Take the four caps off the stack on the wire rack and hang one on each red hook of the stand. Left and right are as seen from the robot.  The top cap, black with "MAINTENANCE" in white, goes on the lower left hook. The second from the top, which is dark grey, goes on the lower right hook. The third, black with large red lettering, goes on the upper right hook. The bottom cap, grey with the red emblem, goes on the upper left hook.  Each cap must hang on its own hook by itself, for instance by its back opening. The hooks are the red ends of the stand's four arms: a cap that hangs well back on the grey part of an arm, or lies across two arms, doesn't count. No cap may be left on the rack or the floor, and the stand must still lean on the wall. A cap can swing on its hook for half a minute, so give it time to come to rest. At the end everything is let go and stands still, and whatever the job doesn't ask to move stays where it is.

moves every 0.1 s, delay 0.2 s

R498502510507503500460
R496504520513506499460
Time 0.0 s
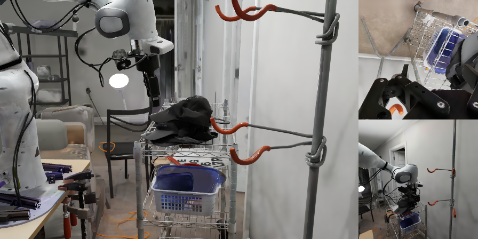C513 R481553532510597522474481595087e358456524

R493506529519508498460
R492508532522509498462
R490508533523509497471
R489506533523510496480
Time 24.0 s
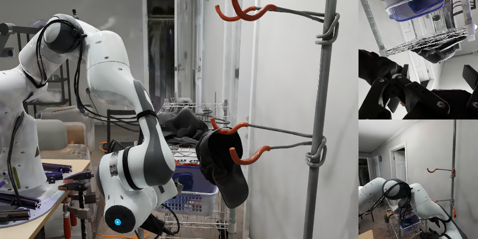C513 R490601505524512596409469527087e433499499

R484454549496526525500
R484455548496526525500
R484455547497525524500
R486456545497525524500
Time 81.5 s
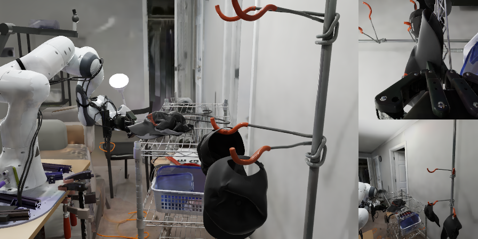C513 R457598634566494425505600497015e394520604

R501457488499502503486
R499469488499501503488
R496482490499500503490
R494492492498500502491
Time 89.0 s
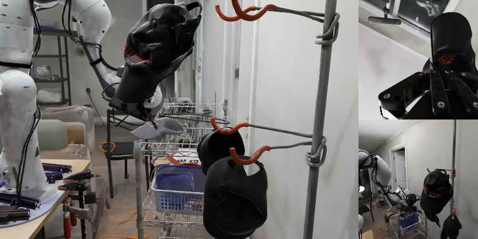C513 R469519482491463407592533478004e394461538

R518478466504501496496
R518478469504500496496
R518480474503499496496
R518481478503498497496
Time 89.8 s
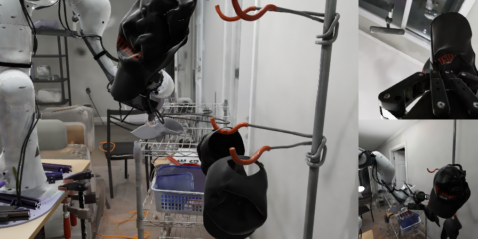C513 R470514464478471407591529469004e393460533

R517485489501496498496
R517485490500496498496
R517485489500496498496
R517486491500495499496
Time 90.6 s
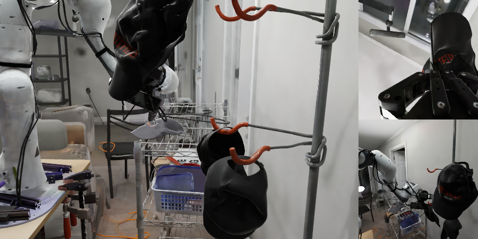C513 R470512459474474407590528467004e393460532

R517488499499494499496
R513489499500495499496
R508493499500497500496
R503496500
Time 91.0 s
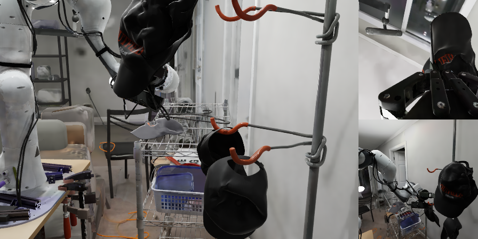C513 R473510459477473407591527469004e393460532

hold
hold
R500502502
R500502501
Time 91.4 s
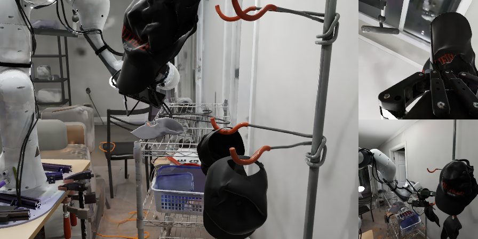C513 R475508458478474406592527471004e392459531

R499502500
R499502500
hold
hold
hold
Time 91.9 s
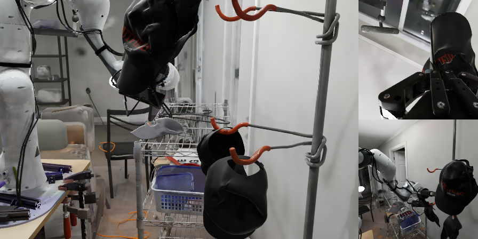C513 R475509458479473406592528472004e392459531

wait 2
R512500510498498501496
R524501519497496502496
R533501526496495504496
R541503530495495504496
R545504531495495504496
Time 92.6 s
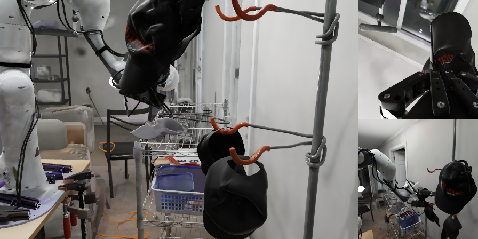C513 R477509461482472406592528474004e393460532

R541505526496497503496
R541510522497499501496
R541516519
R535522514
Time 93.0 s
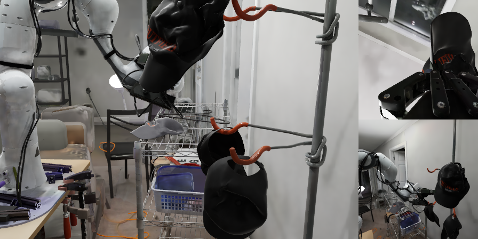C513 R487510469489468406593531478004e399463537

R528528512
R521531509502503499496
R516532506502503499496
R510525503502503498496
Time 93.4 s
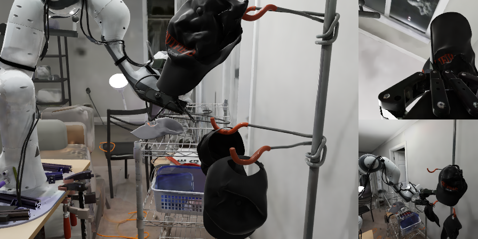C513 R497514474491466407593531480004e407467542

R507523502502503497496
R506522502503503496496
R506522502503503496496
R504519502503503496496
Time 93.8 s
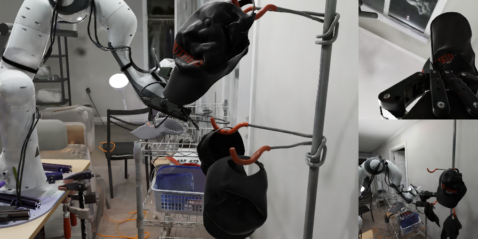C513 R500520476491465407592533479004e413471545

R504519502503503496496
R504519502503502497496
R505520502503502497496
R505520502503502497496
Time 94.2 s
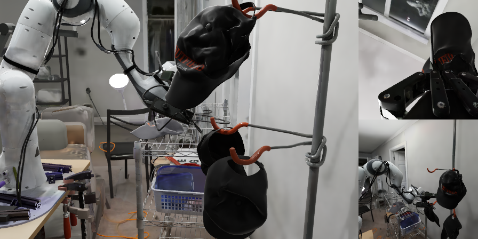C513 R502522477490465407592532478004e415473547

R505520502503502497496
R503518501503502496496
R502516500503502496496
R500513500503502496496
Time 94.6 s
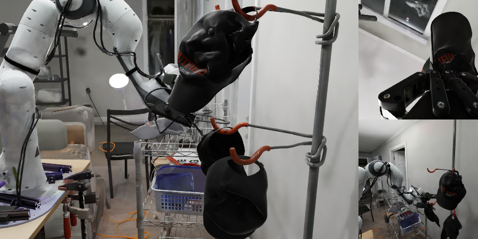C513 R503524478491465407592533479004e417475547

R499512499503502497496
R499512499503502497496
R499512499503502497496
R499510499502502497496
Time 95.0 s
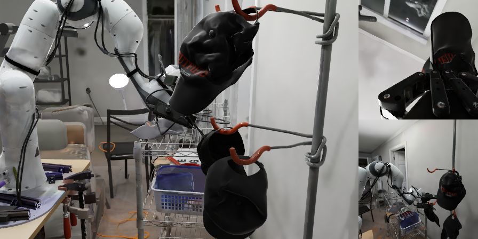C513 R504525478491465407592532479004e418476548

R499506499501502498496
R498504499
R498503500
R497501500
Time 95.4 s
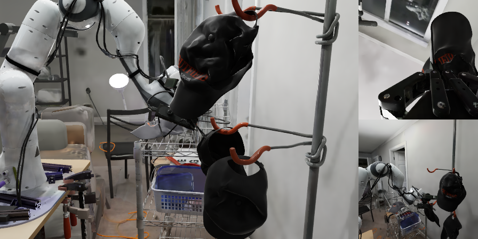C513 R504528478489467406593530478004e419477548

R496501500
R496501500
R496501500
R496501500
R496501500
R496501500
R496500500
R497500501
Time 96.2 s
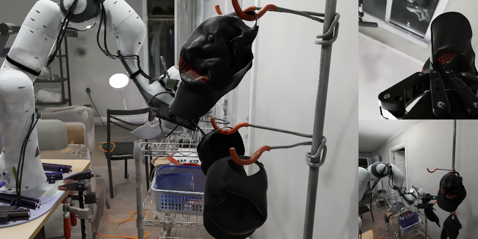C513 R504528477488468406593530478004e419477548

R498500501
R498500501
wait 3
R499501501500500500540
R499501502500499500540
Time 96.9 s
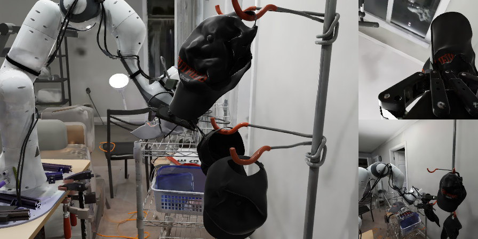C513 R504528477487467406593530477004e419477548

R500501504500499500540
R505497506499498499540
R500495517499498498540
R495495526499499498540
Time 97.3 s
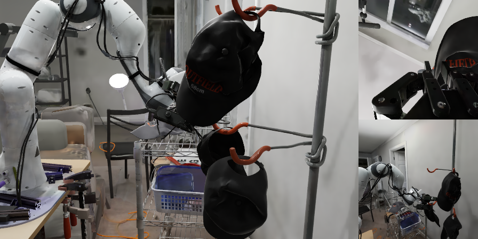C513 R502530478487468406592532476027e419477548

R495495524499498498540
R490492520499498498539
R486490513500498498530
R483488507500498497522
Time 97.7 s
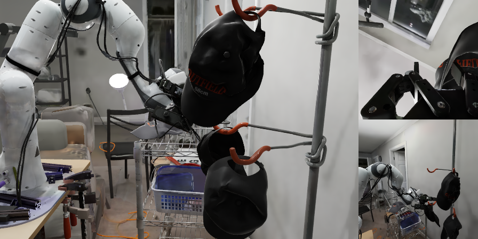C513 R500531484487467406591533476061e419477549

R484487505501497496513
R486486504501497496505
R489487504501497496500
R491488503501497497500
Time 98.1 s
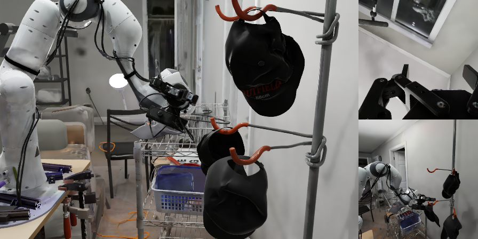C513 R495530487486466407591533475087e416476550

R492489503501497497500
R493489503501497497500
R493489503501497496500
R496490503501497496500
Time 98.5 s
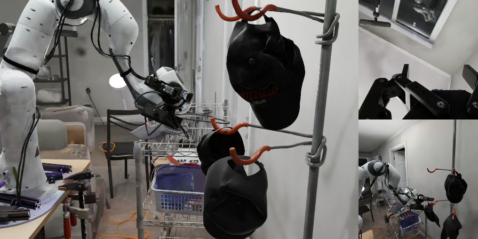C513 R491529488486466407591533475087e414473550

R499490502501497496500
R501491501501497496500
R503491500501497496500
R503491500500497496500
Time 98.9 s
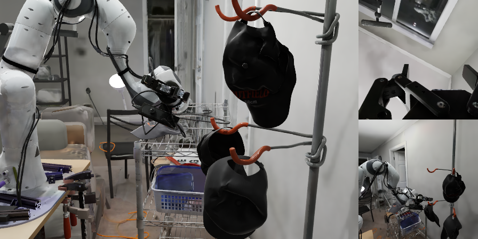C513 R489529489486467407591533475087e412472549

R504491500500497496500
R504492500500497497500
R504494500
R503496499
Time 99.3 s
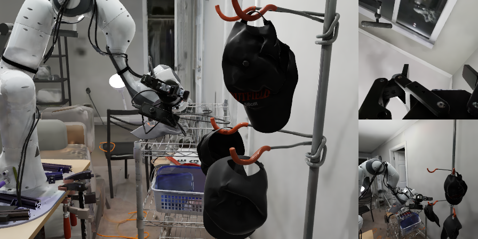C513 R489528489486467406592531476087e411472549

R503498498
R504499498
R504501498
R504501499
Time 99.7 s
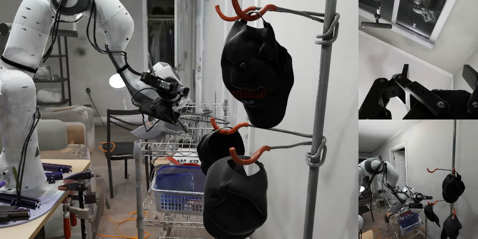C513 R489526489487468406593530477087e410471548

R503502499
R503502500
R502502500
R502502500
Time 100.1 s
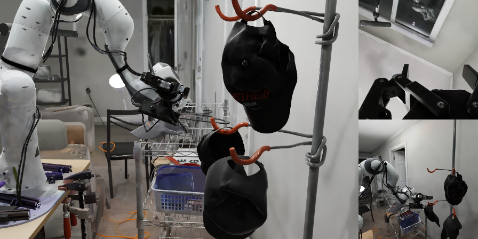C513 R489526489488467406593530477087e410471548

hold
hold
hold
hold
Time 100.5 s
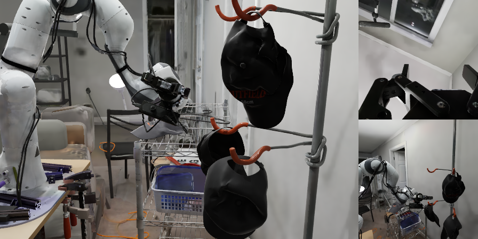C513 R490527489488467406593530478087e410471548

hold
hold
hold
hold
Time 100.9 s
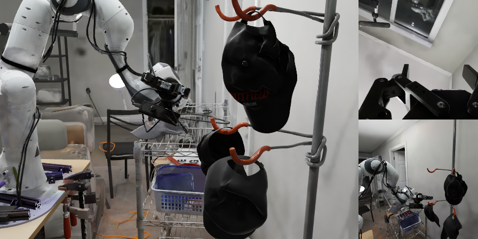C513 R490527489488467406593530478087e410471548

R498503515502498504500
R496506529503495508500
R493509542505493512500
R491507537505494511500
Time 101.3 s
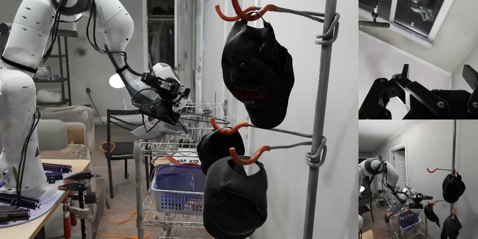C513 R490527490489467406593531479087e410471549

R487506537506494512500
R483505536507495512500
R481506539508494514500
R482505531508496511500
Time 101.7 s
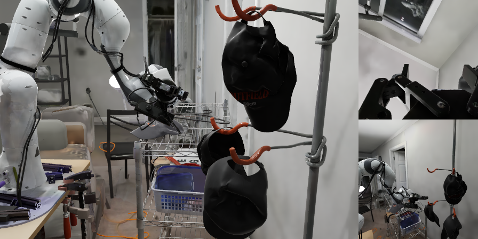C513 R491530502501468405591540487087e407470552

R482506533508495512500
R482507534508495513500
R482508539509494514500
R483506530508496512500
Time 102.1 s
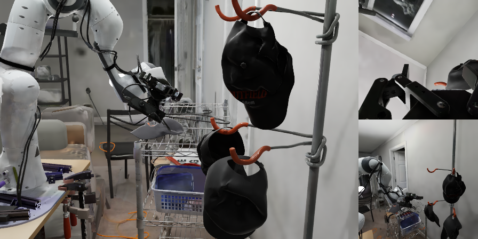C513 R488532513511472405586550496087e402467553

R483506532508496512500
R483506533508496513500
R482508538508495515500
R484506530507496512500
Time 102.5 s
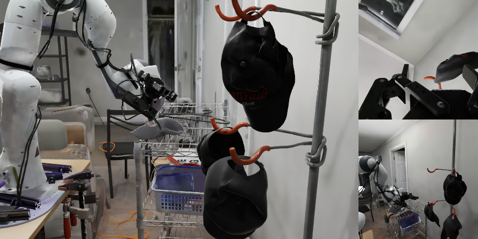C513 R486535525521479405581559504087e398466553

R483507532506495512500
R482508533507495513500
R481510538507495515500
R482507531506496512500
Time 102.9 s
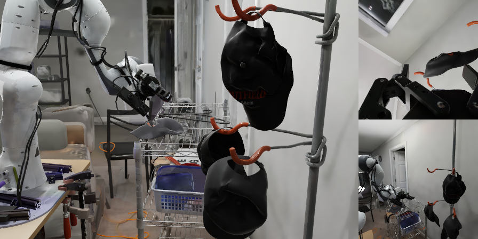C513 R484537536529485406573567512087e394464554

R482507532506496512500
R482509533507496513500
R481512538507495514500
R483508531506497512500
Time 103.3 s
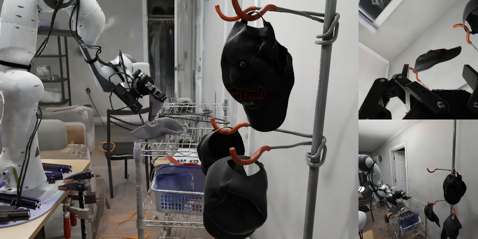C513 R481540547537492408565574520087e391464555

R482509533506497512500
R482510535506497513500
R482512539506496514500
R484509532505497511500
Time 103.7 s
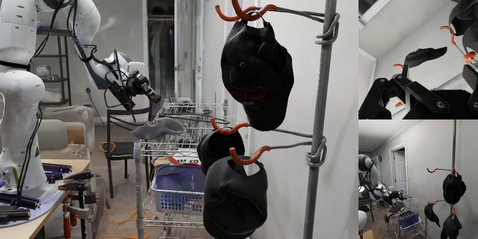C513 R478544558544500410555579527087e389463556

R482511534505497511500
R481513535505497512500
R480516539506497513500
R483513533505498511500
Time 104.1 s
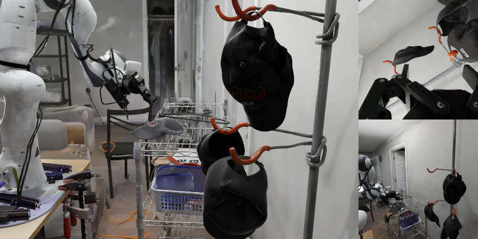C513 R474547569550507414546582533087e387463557

R482515534504498511500
R482518535504498511500
R480521539504498512500
R482518533503499510500
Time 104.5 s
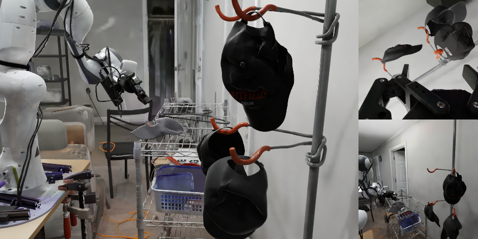C513 R470551579554515417536584539087e385464559

R481519534503499511500
R480520536503498511500
R479522540503498512500
R481518533503499510500
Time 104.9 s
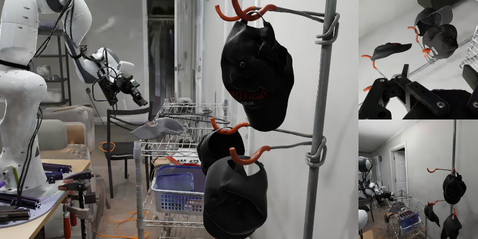C513 R466556589557522421528586543087e385465562

R480519534503499511500
R480520536503498511500
R478522540503498512500
R481518533502499511500
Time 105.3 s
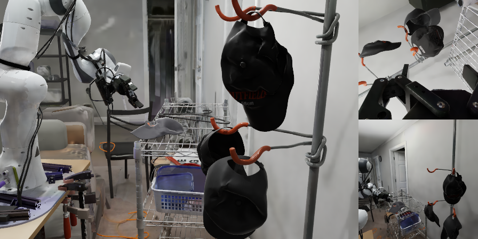C513 R461561600559528424519586547087e386467565

R480519534502499511500
R480521535503498511500
R478523539503498512500
R480519532502499511500
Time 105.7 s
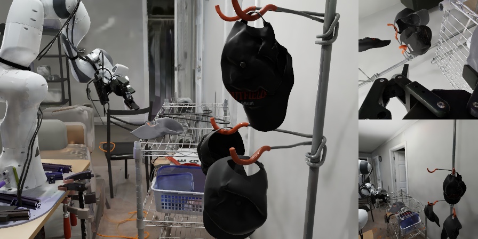C513 R457565610561534428510586550087e386469569

R479519534502499511500
R479520536502498512500
R478522539503498512500
R480519533502499511500
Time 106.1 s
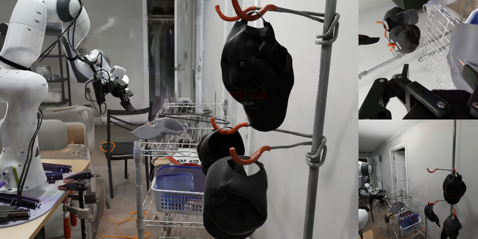C513 R452570620561541432502585552087e386472573

R481518529502499510500
R483516525501500510500
R484515523501500509500
R485513520501500509500
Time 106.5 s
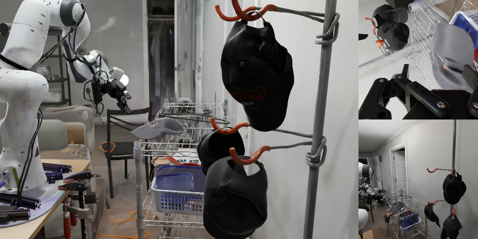C513 R448575630562546436493584554087e387475577

R486511517501501508500
R487510513501501507500
R488509511501501507500
R489508510500501507500
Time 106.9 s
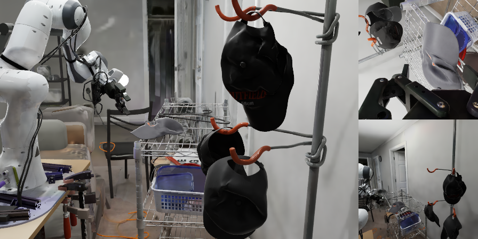C513 R446578635561550439489583555087e387477580

R489508509500502507500
R489508509500502507500
R489507507500502506500
R490506505500502505500
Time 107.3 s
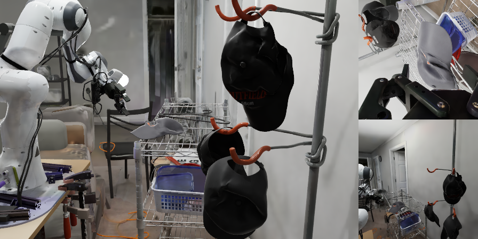C513 R445579638561551440486582556087e388478581

R491505502500502505500
R492504501500502505500
R492503500500503505500
R492503500500503505500
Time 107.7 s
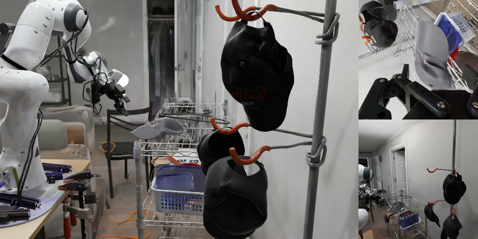C513 R444580639561552440485582556087e388479581

R494502500500502504500
R496501500
R499501499
hold
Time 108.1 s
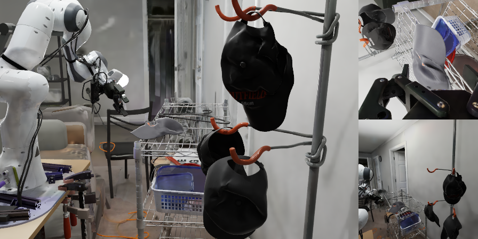C513 R442581640558554440483581556087e388479582

R501500498
hold
hold
R499498499
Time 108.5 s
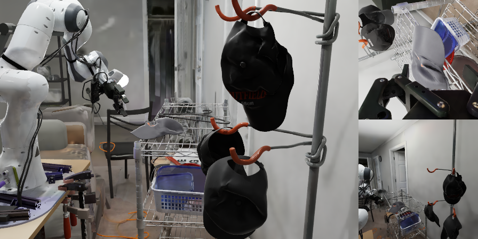C513 R442581640557555439482581556087e388479582

R499498499
R499498499
R500498499
R500498499
R502506496493499496461
R503515494486497494461
R505523493480496491464
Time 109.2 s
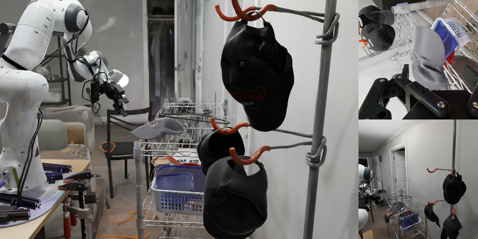C513 R442581639557555439482581556085e388480582

R508529496477494489474
R511531498476493488482
R513530499476492488491
R514528500476492488500
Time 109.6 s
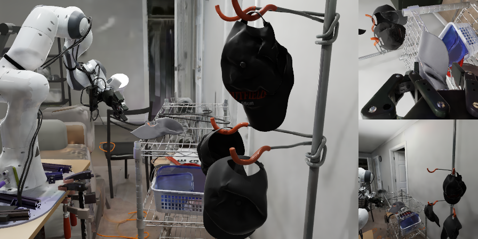C513 R441586635561540431486590540052e389486588

R514526500476492488500
R513525501477492488500
R513524501477492488500
R517517497482493490500
